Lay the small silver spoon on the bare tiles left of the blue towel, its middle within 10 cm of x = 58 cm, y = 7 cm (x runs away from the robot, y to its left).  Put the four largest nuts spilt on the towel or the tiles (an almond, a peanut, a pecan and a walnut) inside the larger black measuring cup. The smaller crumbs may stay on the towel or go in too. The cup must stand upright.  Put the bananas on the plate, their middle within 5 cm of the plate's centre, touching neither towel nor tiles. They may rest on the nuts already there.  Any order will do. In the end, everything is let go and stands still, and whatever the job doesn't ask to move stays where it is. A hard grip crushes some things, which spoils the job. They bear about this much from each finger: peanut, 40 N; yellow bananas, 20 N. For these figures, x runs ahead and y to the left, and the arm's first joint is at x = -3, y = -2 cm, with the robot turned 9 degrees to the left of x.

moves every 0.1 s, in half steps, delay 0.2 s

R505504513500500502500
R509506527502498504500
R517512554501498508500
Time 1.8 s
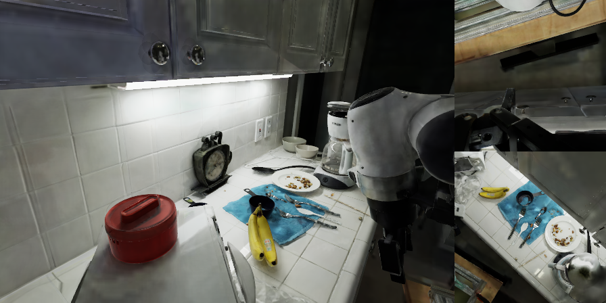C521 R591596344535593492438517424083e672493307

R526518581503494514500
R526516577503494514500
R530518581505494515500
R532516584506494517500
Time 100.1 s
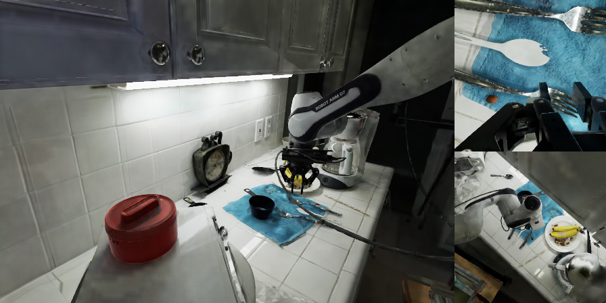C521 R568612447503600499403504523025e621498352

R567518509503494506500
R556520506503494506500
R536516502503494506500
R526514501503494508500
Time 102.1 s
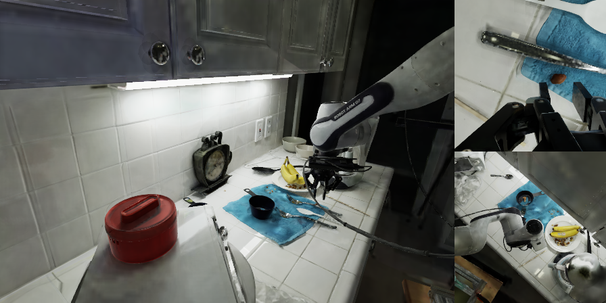C521 R588620451502600500402502522025e626497354

R494498497
R494496495
R496496496
R498496498
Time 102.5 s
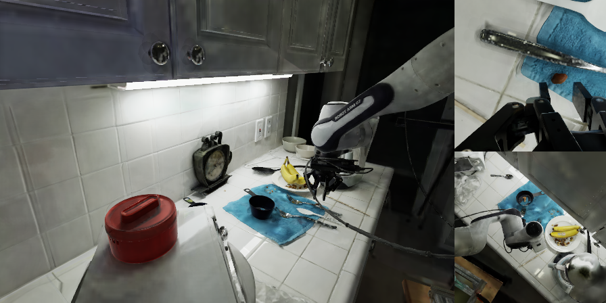C521 R588621451500600500402500521025e626497354

R500496498
R502496498
R502496498
hold
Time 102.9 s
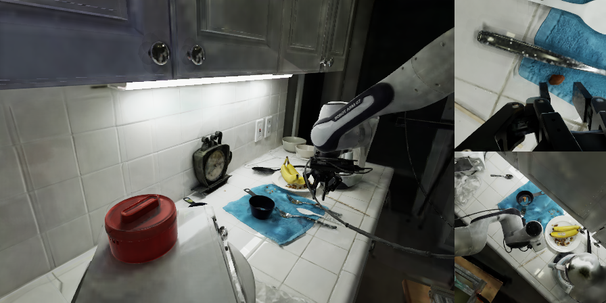C521 R587620451500600500402500521025e626497354

hold
hold
hold
hold
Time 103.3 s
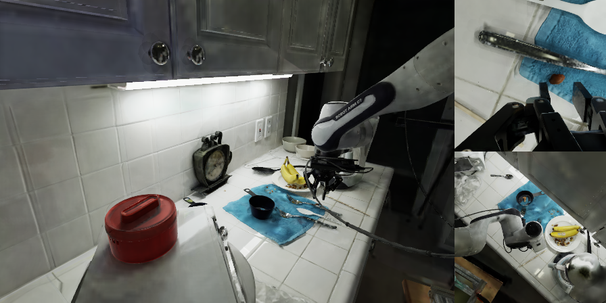C521 R588620451500600500402500521025e626496354

R498510500
R496520500
R496520502
R496524504
R497526508
R497528510
R499530512
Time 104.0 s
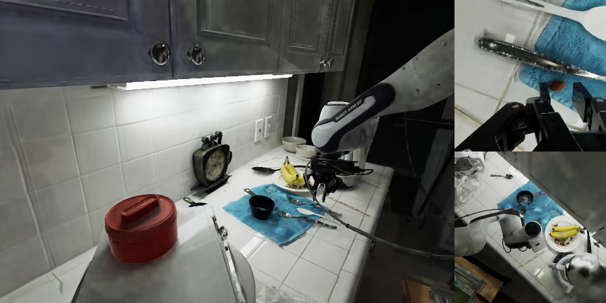C521 R587622450500600500402500521025e626497354

R499530512
R499528512
R499526512
R497522512
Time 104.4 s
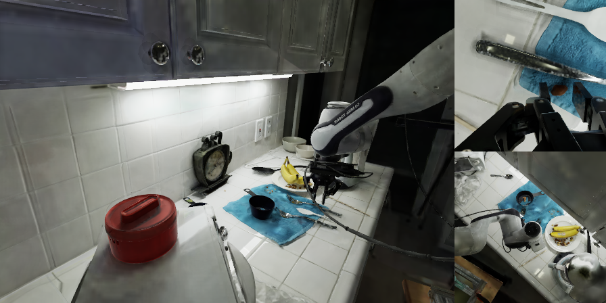C521 R587624449500600500402500522025e625497355

R497518512
R497516512
R499514512
R499512512
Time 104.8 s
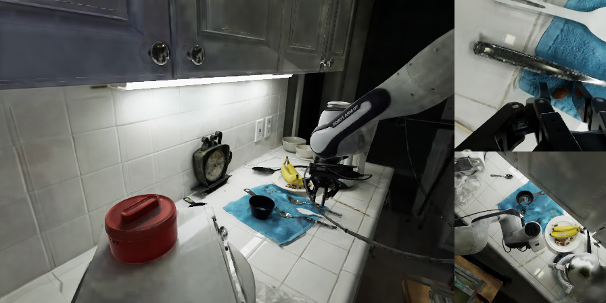C521 R587625449500600500402500522025e625498355

R499512512
R499512512500498498475
R499512512500498498475
R497508510500498498478
R497504510500498500486
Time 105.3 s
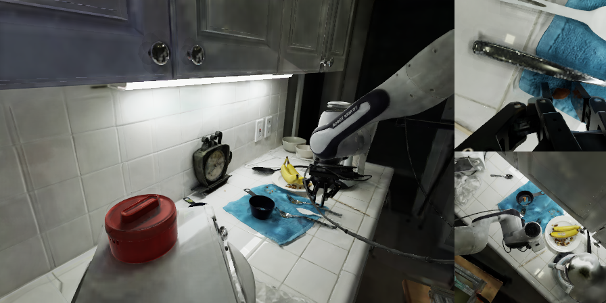C521 R587627450500600500402500522014e624498355

R497504510500500500486
R497504510500500500486
R497504508
R499504506
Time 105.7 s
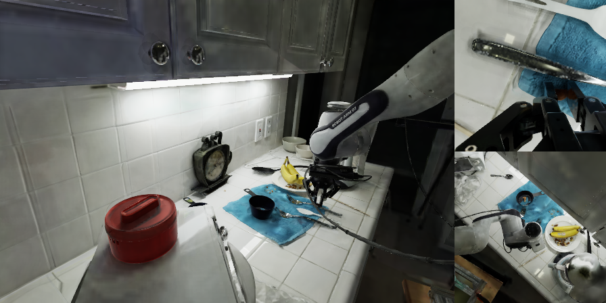C521 R587627450500600500402500521014e624498356

R500504504
R500504502
hold
hold
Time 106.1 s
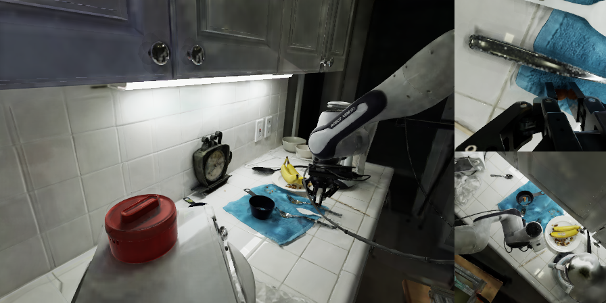C521 R587627451500600500402500521014e623498356

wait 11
R502486500
R502468500
R490434495
R479400488
R456398473
R440406462
R432426455498502496490
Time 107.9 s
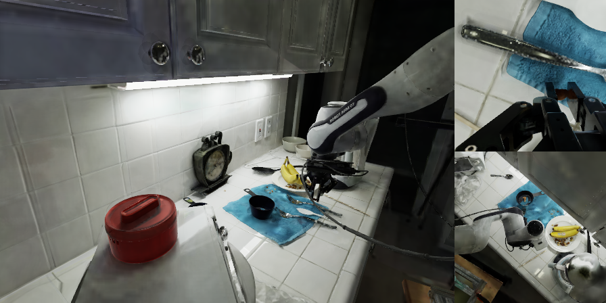C521 R583620453498600501402498520014e624498355

R426450452499504494490
R426464454497504492490
R428472457497504492490
R427476463499504490490
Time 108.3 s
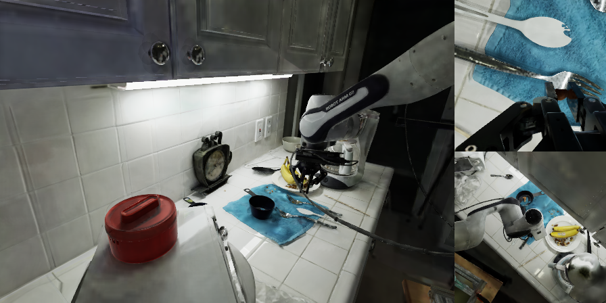C521 R569612449496600501402496519014e623497353

R427480468499506490490
R427482470499506490490
R426482472499506490490
R424480472499506490490
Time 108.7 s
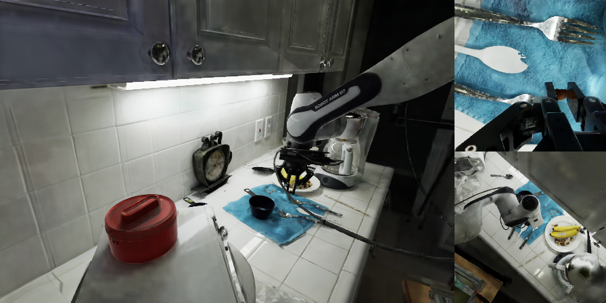C521 R555611444496600500402496519014e619498352

R430480475501506492490
R428484475501504492490
R430490475501504492490
R450490479499506492490
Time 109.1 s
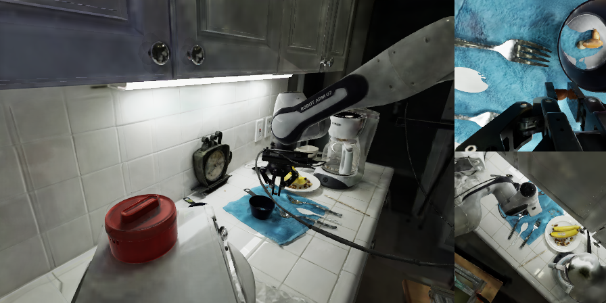C521 R542611440496600500402497519014e614501353

R465506484499506492490
R479516488499506492490
R489518491499506492490
R495520491499506494490
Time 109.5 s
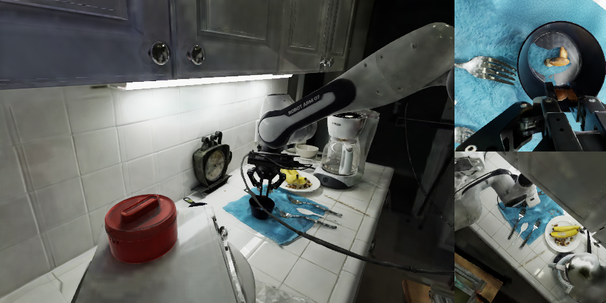C521 R533614438497600500402497518014e609504354

R497516494501506494490
R499510494502508496490
R498506496502508498490
R500500496502506498490
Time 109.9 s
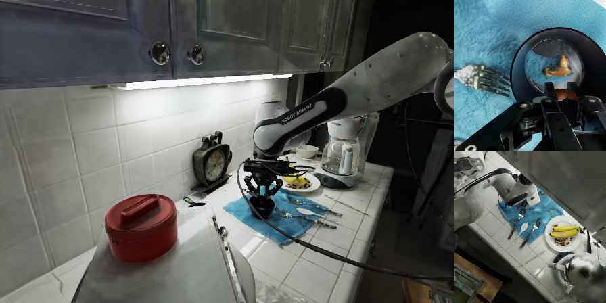C521 R532620437500600499402500518014e606506355

R501500494502506498490
R501500494502506500490
R499500494502506500490
R501498494502506500490
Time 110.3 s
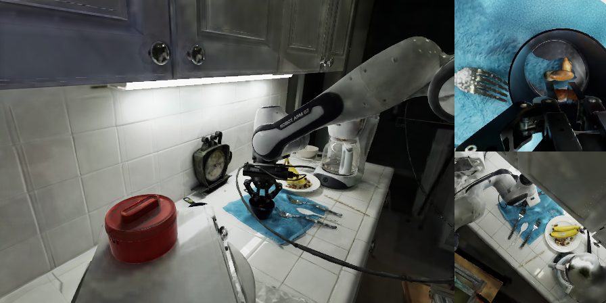C521 R532622437501600499402501518014e605508356

R501492494502506500490
R503486494502506500490
R503482494502506500490
R503482492502506500490
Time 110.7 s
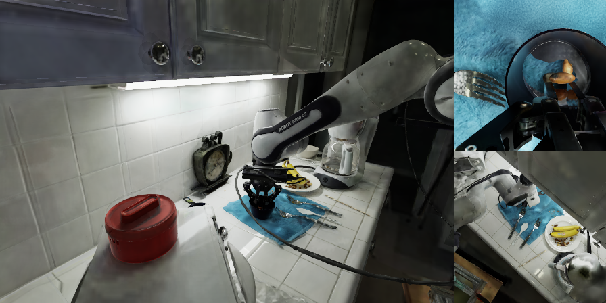C521 R532624438501600499402501519014e604508357

R503482492502506500490
R503482492
R503482492
R505486492
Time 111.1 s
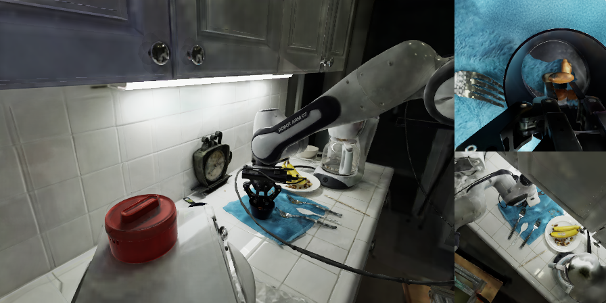C521 R532624438500600499402500520014e605508356

R509490493
R513498495
R515502495
R512504497
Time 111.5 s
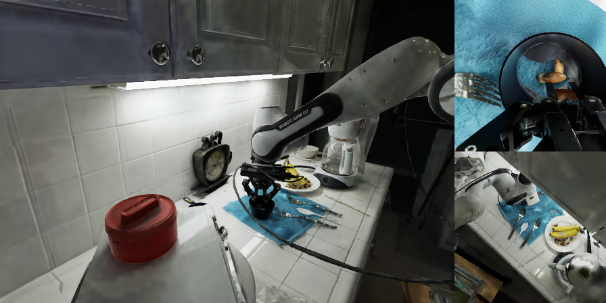C521 R531622437499600500402499521014e605507356

R508502499
hold
hold
hold
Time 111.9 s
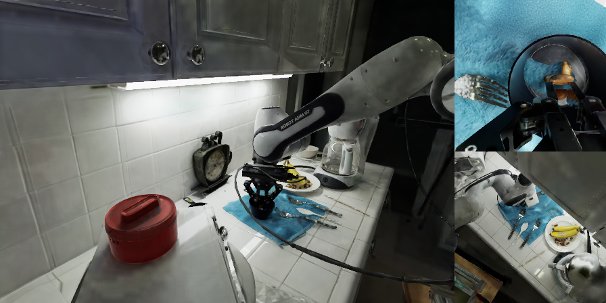C521 R532622436500600500402500522014e606507355

R500498502500500500514
R500500502500500500511
R500500502500500500511
hold
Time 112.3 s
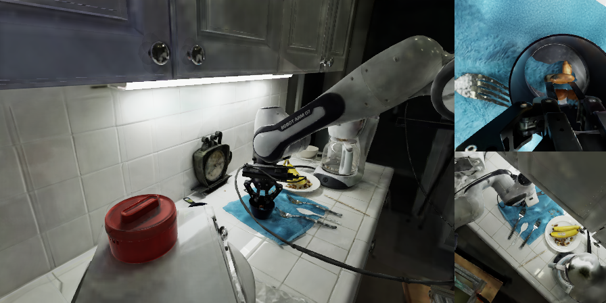C521 R532622437500600500402500521022e606507355

hold
hold
hold
hold
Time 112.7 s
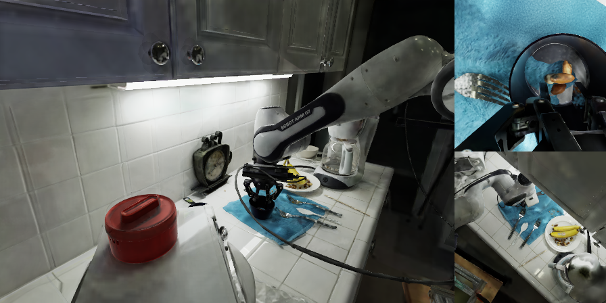C521 R532622437500600500402500521025e606507355

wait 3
R498484502
R498468502
R500444500
R502424496
R507422493498500500540
R511426489498500498540
